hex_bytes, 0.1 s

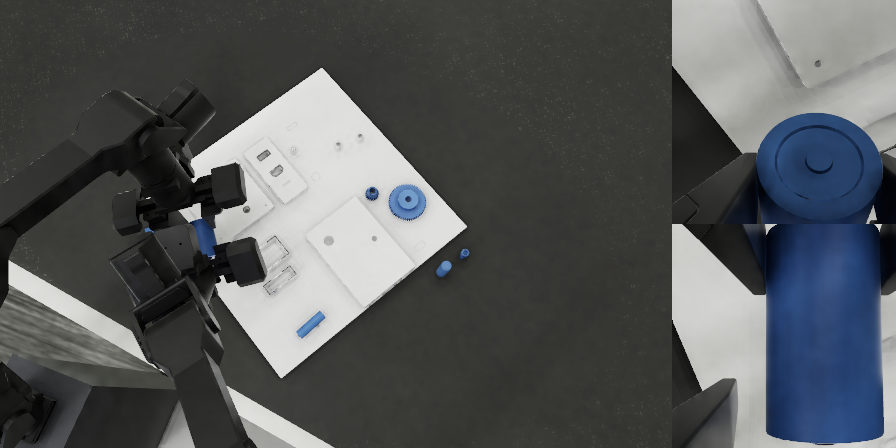R -197 817 203, -3 78 62, 96 -14 22, 48. L -209 808 245, 19 95 -24, 97 -13 22, 30. Camera 897, -1 96 29, 100 1 0

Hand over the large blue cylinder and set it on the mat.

7E47FC7F080080080074E81D7FF7E8804802807B89
